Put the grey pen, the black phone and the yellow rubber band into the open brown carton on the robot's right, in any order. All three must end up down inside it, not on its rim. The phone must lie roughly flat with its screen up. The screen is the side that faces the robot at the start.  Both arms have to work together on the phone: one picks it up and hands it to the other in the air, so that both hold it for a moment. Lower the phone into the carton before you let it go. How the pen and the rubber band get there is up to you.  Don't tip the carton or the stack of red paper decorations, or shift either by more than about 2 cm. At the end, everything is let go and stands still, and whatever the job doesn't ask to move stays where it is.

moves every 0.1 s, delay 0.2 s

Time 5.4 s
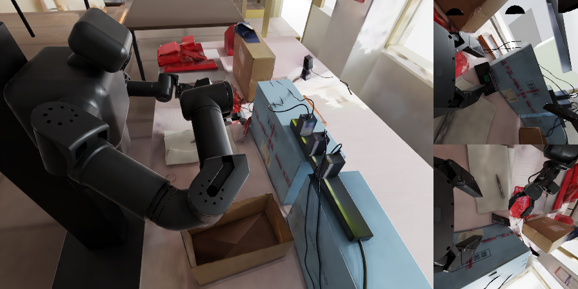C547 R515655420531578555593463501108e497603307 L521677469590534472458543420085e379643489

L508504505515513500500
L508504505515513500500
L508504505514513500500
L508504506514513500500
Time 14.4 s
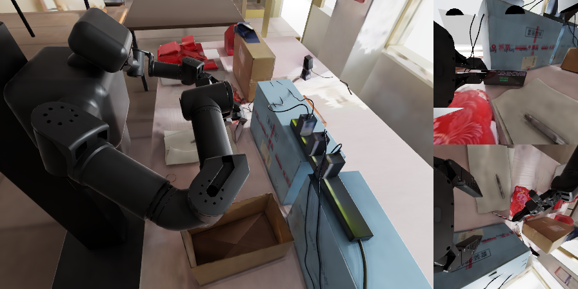C547 R515655420531578555593463501108e497603307 L535684477582541460460591510006e406633506

L498504501
L499503501
L499503501
L499503501
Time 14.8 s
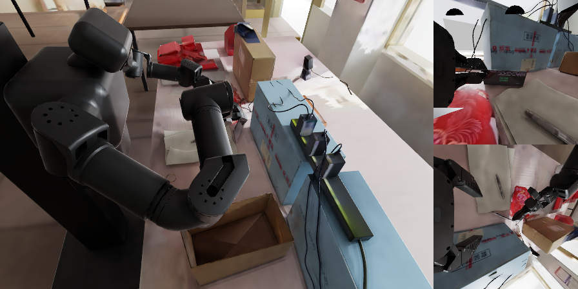C547 R515655420531578555593463501108e497603307 L534684477584537459464593509007e404634505

L499503501
L499503501
L499503501
L499503501501500500521
L499503501501500500521
L499503501500500501518
L501498501500499500508
L502497501
L501497500
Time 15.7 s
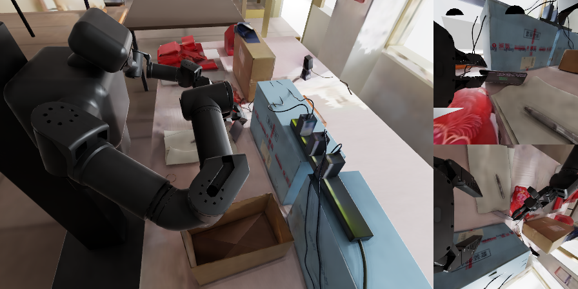C547 R515655420531578555593463501108e497603307 L533686477583538460462592509025e404634505

L501498501
hold
L501499499501501504500
L501500498502501508500
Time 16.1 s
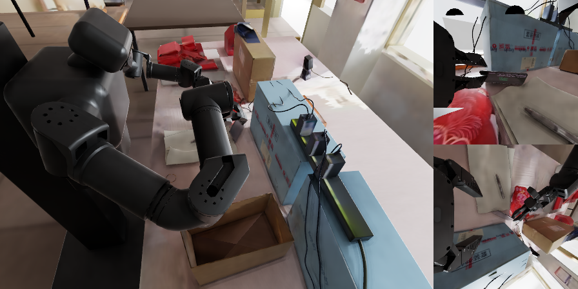C547 R515655420531578555593463501108e497603307 L533685477583538460463592509026e404634505

L502499496503502512500
L502500495504503516500
L503499495505504518500
L503499494505504518500
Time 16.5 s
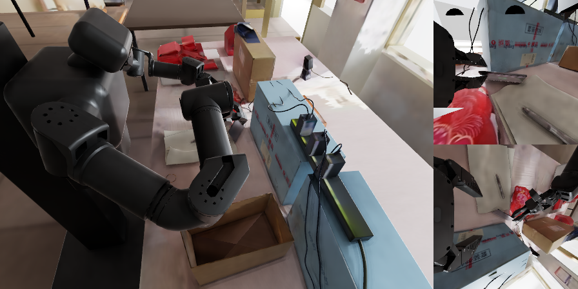C547 R515655420531578555593463501108e497603307 L533687477574554460446583514026e409632506

L504500494504503518500
L503500494504503518500
L503500494504503518500
L504500494504503518500
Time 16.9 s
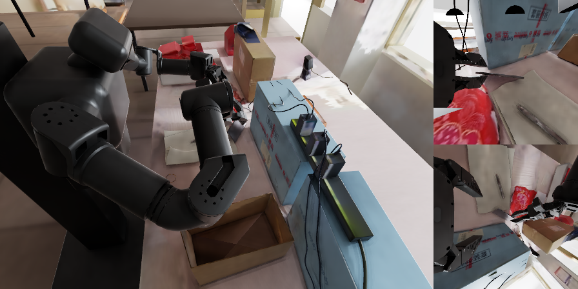C547 R515655420531578555593463501108e497603307 L532688475553575461426564523026e420631505

L503501494505503518500
L503501495505503519500
L502501495504503517495
L503501496503502516495
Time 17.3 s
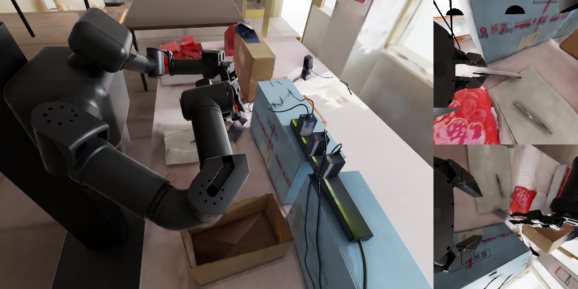C547 R515655420531578555593463501108e497603307 L532690472525591466412536531026e436631500

L502500498502501509475
L503499499501500502477
L500500501500500500485
L496504502501500501494
